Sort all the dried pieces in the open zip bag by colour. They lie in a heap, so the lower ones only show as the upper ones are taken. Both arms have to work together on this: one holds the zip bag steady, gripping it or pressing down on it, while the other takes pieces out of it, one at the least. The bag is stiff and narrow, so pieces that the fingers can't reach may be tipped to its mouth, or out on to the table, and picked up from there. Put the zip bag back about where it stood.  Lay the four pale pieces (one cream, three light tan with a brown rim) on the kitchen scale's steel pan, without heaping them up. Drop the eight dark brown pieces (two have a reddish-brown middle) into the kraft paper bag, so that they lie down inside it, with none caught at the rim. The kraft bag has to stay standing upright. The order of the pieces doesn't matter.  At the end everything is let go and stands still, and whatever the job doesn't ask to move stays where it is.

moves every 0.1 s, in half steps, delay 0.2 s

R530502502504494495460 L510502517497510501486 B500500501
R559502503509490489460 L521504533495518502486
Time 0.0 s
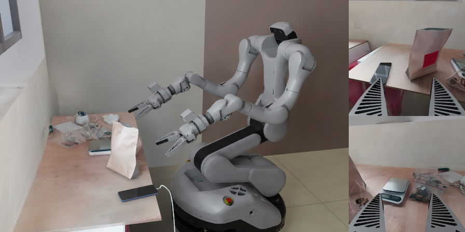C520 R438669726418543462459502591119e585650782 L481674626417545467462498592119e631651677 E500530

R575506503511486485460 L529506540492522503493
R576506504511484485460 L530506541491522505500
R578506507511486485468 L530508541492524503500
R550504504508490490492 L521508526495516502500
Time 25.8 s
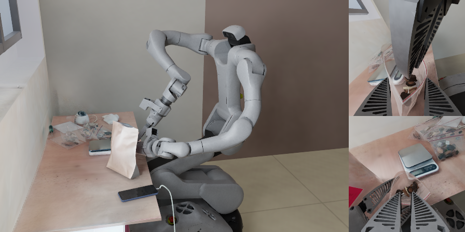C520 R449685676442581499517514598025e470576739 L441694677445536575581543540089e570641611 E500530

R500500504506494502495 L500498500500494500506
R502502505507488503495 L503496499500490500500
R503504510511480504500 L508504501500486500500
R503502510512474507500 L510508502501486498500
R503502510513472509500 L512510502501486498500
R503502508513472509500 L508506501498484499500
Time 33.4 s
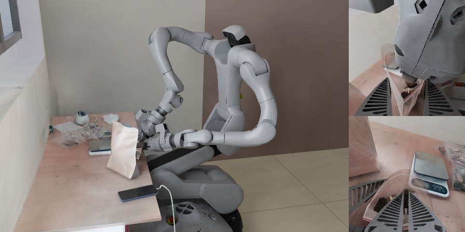C520 R439698680435576492466481592009e472567734 L445694676418535545557543570087e598649622 E500530

R532458501
R530454505
R533454504
R533454504
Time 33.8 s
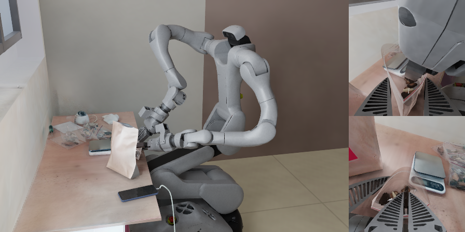C520 R444693681435576492465481592009e473564734 L445694676418535545557542570087e598649622 E500530

R531454503497500501500
R529454503
R521454495495490502500
R512452485490482505500
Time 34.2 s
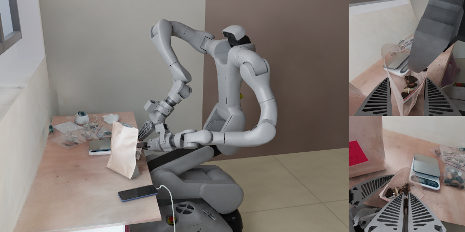C520 R451685682435576491465481592009e474558734 L444694676418535545557542570087e598649622 E500530

R499454476485474505500
R492458471484468507500e515442521
R488458470483468506500e519442518
R490456466483466506500
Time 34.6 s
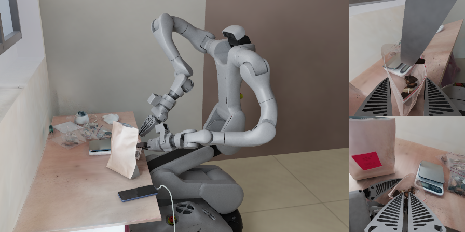C520 R453678678436573476452487587009e476550738 L444694676418535545557542570087e598649622 E500530

R490456466482466508500
R491458469484468509500
R493460467484466507500
R491458467483466506500e497484542
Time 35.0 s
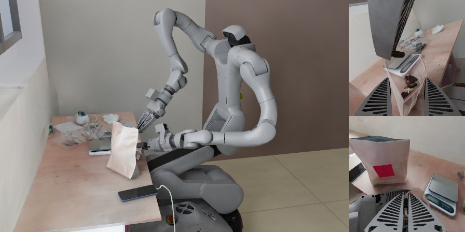C520 R451670671442566452433495574009e478541743 L444694676418535545557542570087e598649622 E500530

R490456466483468506500e489494551
R484458468481470505500
R484460468483468506500
R471466480483472506500
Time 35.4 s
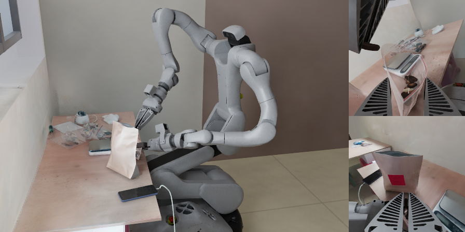C520 R452663664455557432416499554009e478539752 L445694676418535545557542570087e598649622 E500530

R473466481483472506500e494558633
R476468480483472504500e500552594
R475456460483472504500
R472444440483472506500
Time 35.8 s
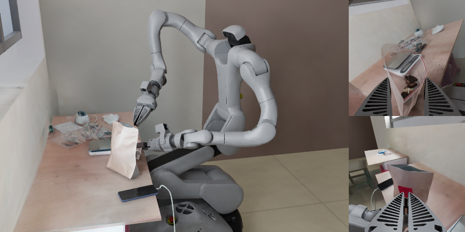C520 R450656658472547416405501533009e474547778 L445694676418535545557542570087e599649622 E500530

R469438424487476506500e492542516
R463438417490482503500e489544506
R461452435493490502500
R470466445496494500500
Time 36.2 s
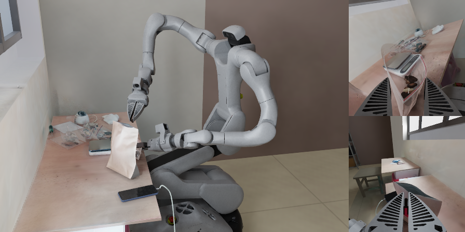C520 R447644644488537408401500513009e473554783 L445694676418535545557542570087e599649622 E500530

R489482468
R498494489e497510501
Re499510508
hold
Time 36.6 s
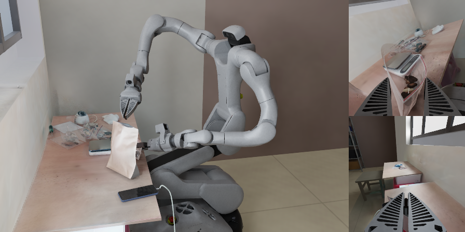C520 R442637635492534406400500509009e471557781 L445694676418535545557542570087e599649622 E500530

R497498497
R500496496
R499498497
hold
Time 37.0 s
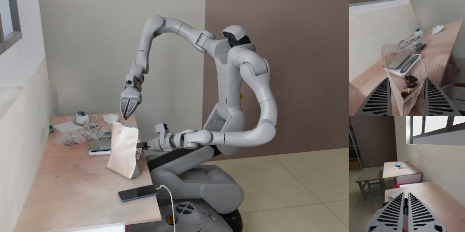C520 R442638635492534406400500509009e471558782 L445694676418535545557542570087e599649622 E500530

hold
R500500494
R498500489
R499502487
R497504486
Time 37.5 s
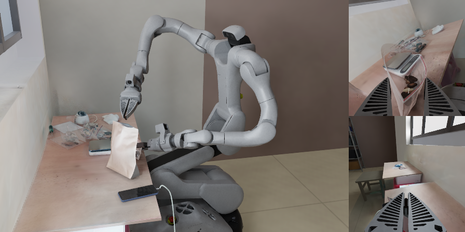C520 R442637634492534406400500509009e471558781 L445694676418535545557542570087e599649622 E500530

R497502486
R497502490e497512501
Re498512506
R496504505
